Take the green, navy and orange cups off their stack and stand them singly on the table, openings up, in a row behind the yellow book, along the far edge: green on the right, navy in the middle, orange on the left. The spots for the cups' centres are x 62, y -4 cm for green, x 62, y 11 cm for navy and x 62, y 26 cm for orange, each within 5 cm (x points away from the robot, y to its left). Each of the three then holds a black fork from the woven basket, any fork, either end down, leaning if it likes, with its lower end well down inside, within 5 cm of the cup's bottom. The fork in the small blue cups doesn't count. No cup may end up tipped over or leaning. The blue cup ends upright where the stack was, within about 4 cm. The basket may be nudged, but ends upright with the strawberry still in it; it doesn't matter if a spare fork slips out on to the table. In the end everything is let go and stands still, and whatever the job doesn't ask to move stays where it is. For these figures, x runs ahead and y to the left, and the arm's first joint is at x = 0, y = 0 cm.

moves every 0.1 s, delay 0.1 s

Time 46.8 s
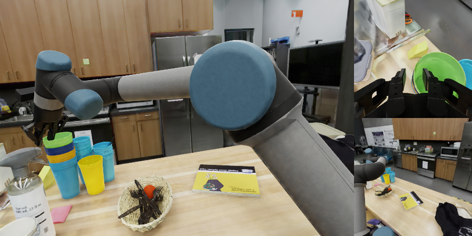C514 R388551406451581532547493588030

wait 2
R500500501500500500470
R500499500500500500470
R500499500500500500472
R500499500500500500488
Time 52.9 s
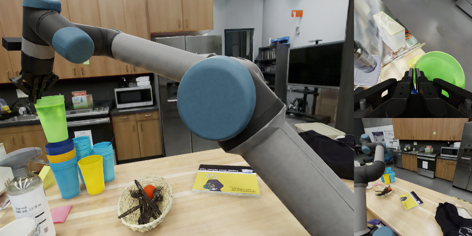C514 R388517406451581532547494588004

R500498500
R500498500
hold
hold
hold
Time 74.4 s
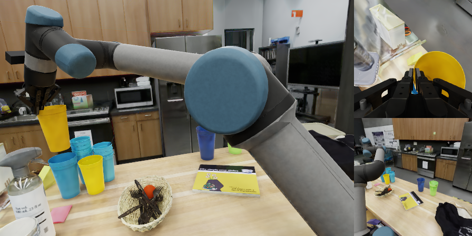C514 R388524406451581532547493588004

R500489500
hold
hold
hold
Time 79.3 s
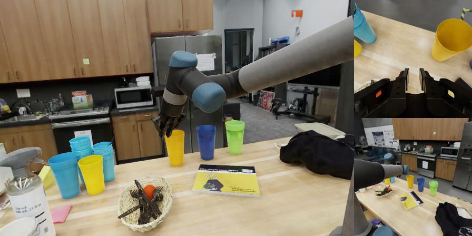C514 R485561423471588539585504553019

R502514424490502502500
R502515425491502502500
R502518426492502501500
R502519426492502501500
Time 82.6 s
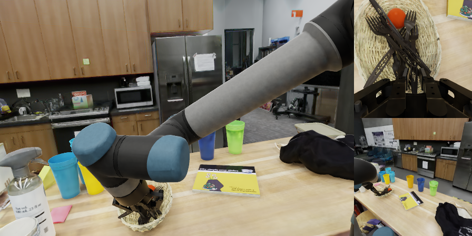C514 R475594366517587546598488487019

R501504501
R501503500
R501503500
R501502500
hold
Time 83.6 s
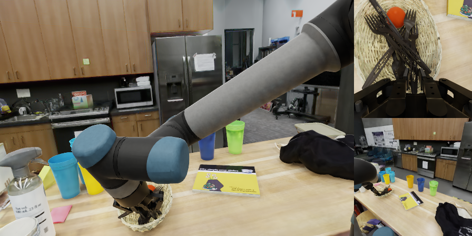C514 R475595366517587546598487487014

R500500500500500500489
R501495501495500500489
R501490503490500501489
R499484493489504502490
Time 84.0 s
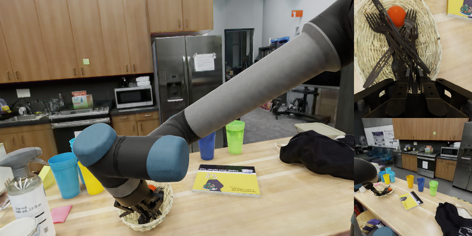C514 R476594366517589543598487488011

R496481482492508502490
R493481469496513502490
R492482464499514502490
R492482461499515502490
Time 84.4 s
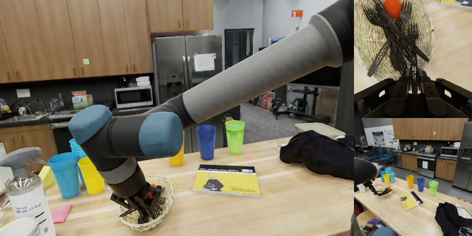C514 R475589359520593532597486478011

R492481461497515502490
R493469473486510506490
R494457484477506511490
R496448494470501514490
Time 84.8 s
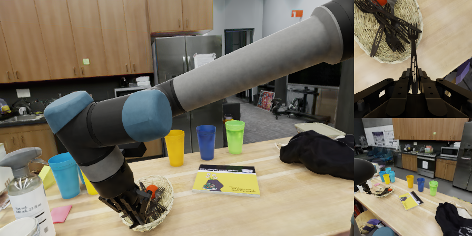C514 R473581347521596519592487464011

R496446495469501515490
R497453497474500513490
R498459498478500511490
R498476499489500506490
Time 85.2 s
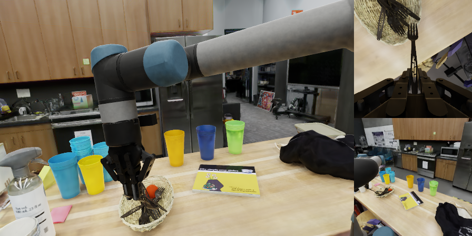C514 R472565345505598483594489467011

R498487500495500504490
R499495500
R499496500
R500496499
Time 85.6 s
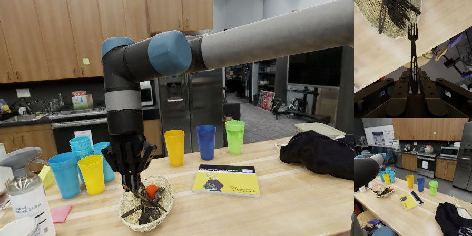C514 R472561345502597476594490468011

R499496499
R500497499
hold
hold
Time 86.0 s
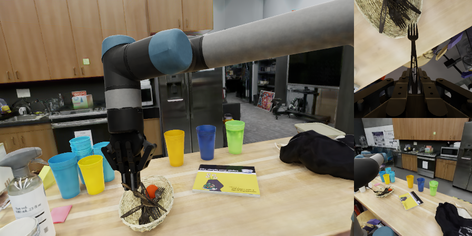C514 R472560345501597476594491468011

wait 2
R505497509500501500490
R511495518499503501490
R523490535498506503490
R531487545497508504490
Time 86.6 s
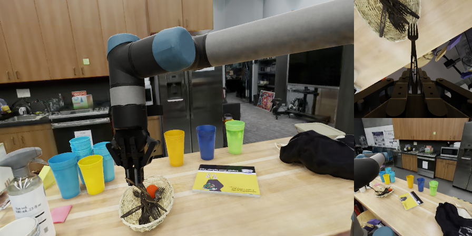C514 R474559349499597475594492466011

R539483557497509504490
R541483560496509504490
R542482563496510505490
R542482563496510505490
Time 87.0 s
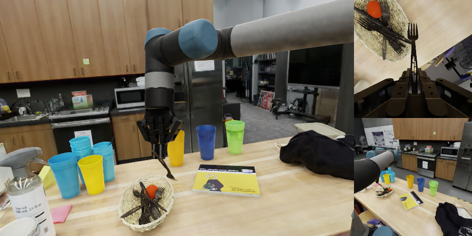C514 R488553370491595472590495456011

R542481563496510505490
R542481563496510505490
R542481564496510505490
R542481564496510505490
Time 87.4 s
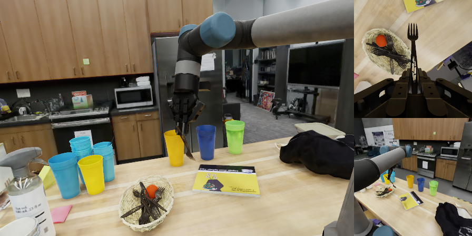C514 R503546392481593468583498445011

R542482564496510505490
R542482564496510505490
R542482565496510505490
R542482565496510505490
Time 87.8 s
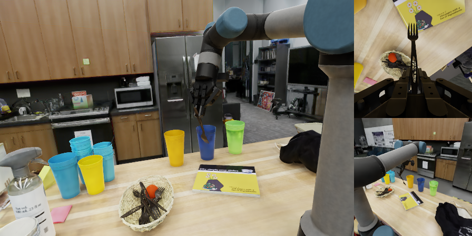C514 R518539415471590467576500435011

R542482565496510505490
R542483565496510504490
R542483565495510504490
R542483564495511505490
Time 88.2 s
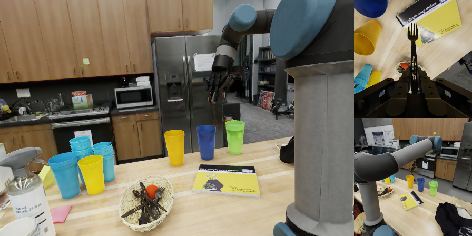C514 R534532439462586467567501426011

R542486564496510505490
R542490563496510505490
R541501561496509504490
R540510558496509505490
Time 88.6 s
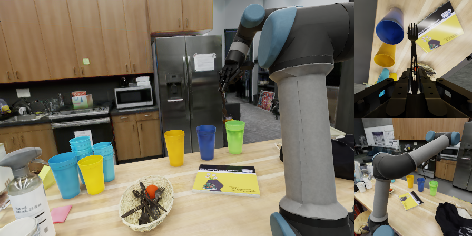C514 R548527461453582468557501418011

R530532542497506503490
R522548527498503502490
R513561513
R511563509
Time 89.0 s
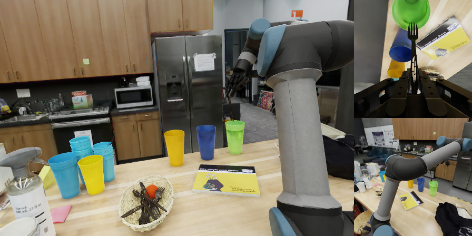C514 R558538475448579469551500414011

R508563506
R508560505
R508548505
R507539504
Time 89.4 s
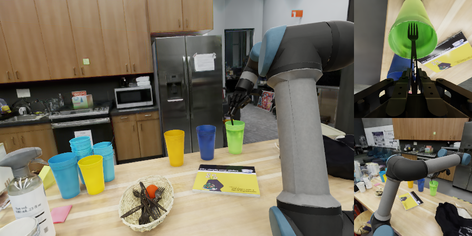C514 R561560478447579469551500414011

R506529503
R505526502
R504517501
R503510500
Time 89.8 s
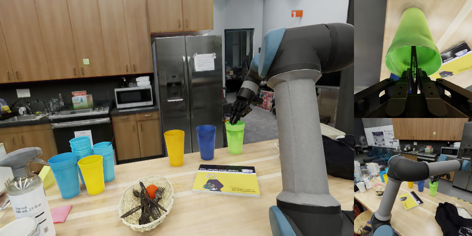C514 R563569479447579469551500414011

R502505500
R502505500
R502504500
R501503500
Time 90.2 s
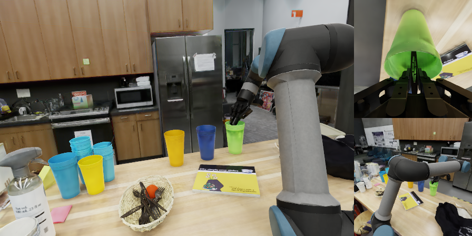C514 R563570479447579469551500414011

hold
hold
hold
hold
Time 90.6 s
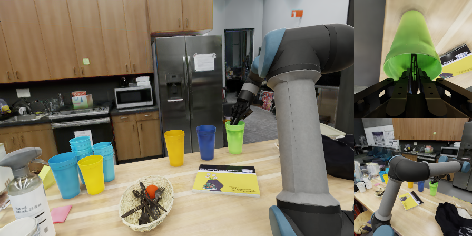C514 R563571479447579469551500414011

R500500500500500500514
R500499500500500500509
R501499500500500500509
hold
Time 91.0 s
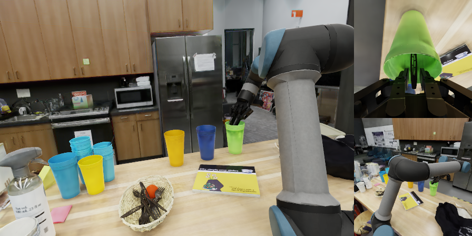C514 R563571479447579469551500414020

R502490502
R504480503
R502466497503497500500
R499458490506495500500
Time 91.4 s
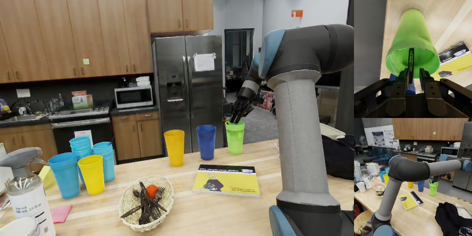C514 R564567479447579469551500414020

R484468469513487499500
R471482453518481499500
R461496440522476499500
R460498439523476499500
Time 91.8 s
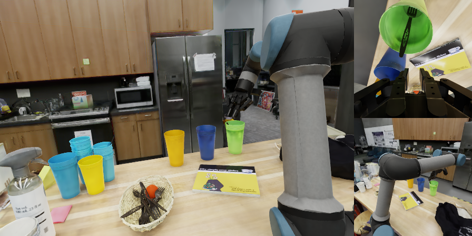C514 R558558468453584473565512425020

R460501438522476499500
R460501438522476498500
R460504439521477499500
R459505439521477499500
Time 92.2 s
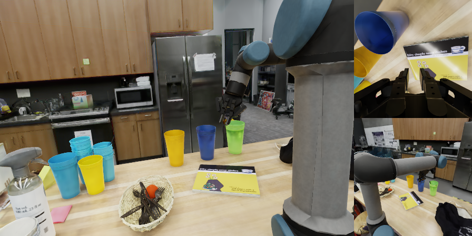C514 R543559445461591484584528454020

R459507439520478499500
R460507438520478499500
R460509439520479499500
R460510439520479499500
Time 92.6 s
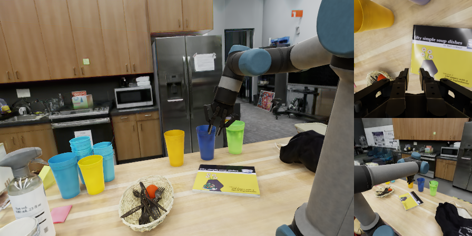C514 R529562423465593497593535487020

R460512439519479499500
R460513438518479499500
R461514439517480499500
R461516440517481499500
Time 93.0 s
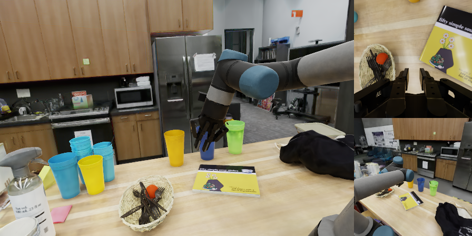C514 R514567402465593510592533520020

R461517440517482499500
R461518440517482499500
R464518443515483500500
R466517447514484500500
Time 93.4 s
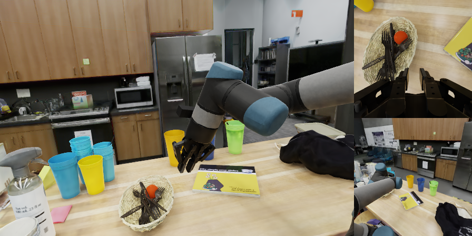C514 R500574380462590522585524547020

R474514460510489500500
R480511469508492499500
R491506485504496500500
R497503492
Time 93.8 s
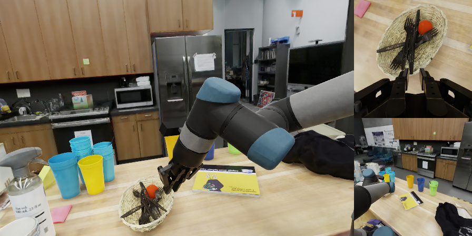C514 R490578366459587527577517561020

hold
hold
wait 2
R495505504
R490512508499499500500
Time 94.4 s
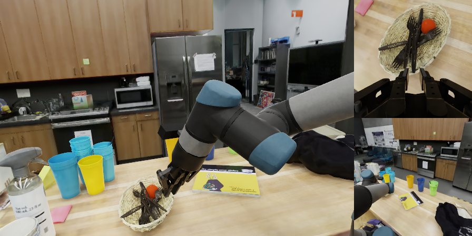C514 R490579366459587528577517562020

R485520513499498501500
R483522515499497501500
R484521514
R487518510
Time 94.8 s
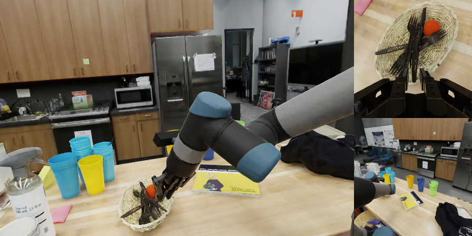C514 R485586370457587526575518564020

R491514507
R492512505
R493511504
R494510504
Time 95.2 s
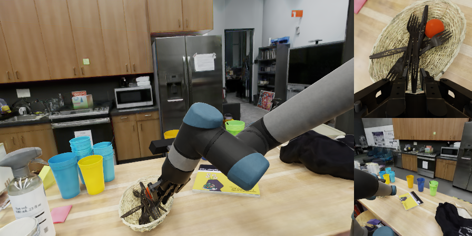C514 R482591372457587526575518564020

R497506503
R499503501
hold
hold
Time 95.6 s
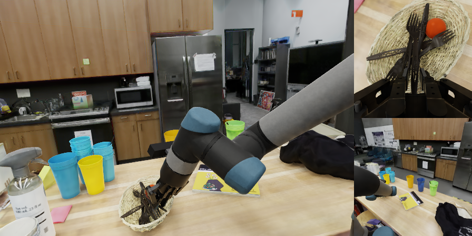C514 R481593373457587526575518564020

R499500500500500500480
R500500500500500500480
R500500500500500500482
R500499501500500500489
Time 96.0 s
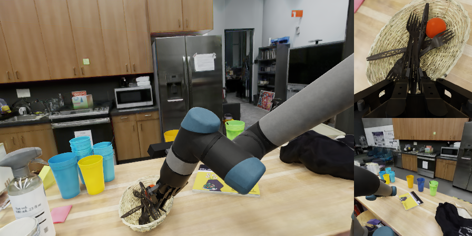C514 R481594373457587526575518564011

R499494501496500497489
R499489501492500494489
R499476501486500489490
R500468500483500486490
